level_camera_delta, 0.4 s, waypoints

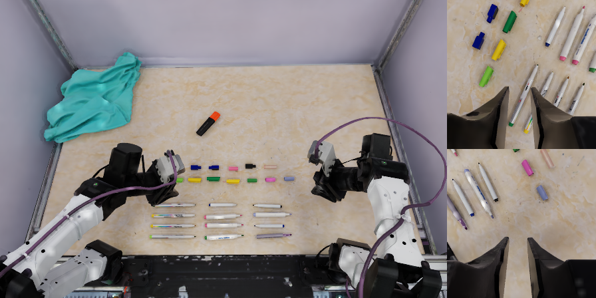R 223 840 354, -64 69 34, 48 2 87, 24. L -164 856 360, 69 64 34, 43 2 -90, 24. Camera 969, -3 87 49, 100 3 0

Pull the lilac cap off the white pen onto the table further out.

R506502500498504496501 L410490490491494507501
